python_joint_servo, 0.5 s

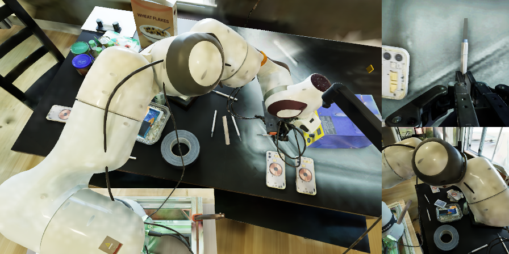R joints -21 67 -46 -89 57 130 5, 346 -578 22, -2 0 -100, 100 -3 -2, 8. Camera -10 -188 809, 44 -3 -90, 0 -100 4
arm.servo_j([-0.362, 1.167, -0.797, -1.558, 0.989, 2.273, 0.088])
arm.gripper.move(0.008)

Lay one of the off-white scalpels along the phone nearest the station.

arm.servo_j([-0.482, 1.167, -0.922, -1.579, 1.075, 2.172, 0.736])
arm.gripper.move(0.000)
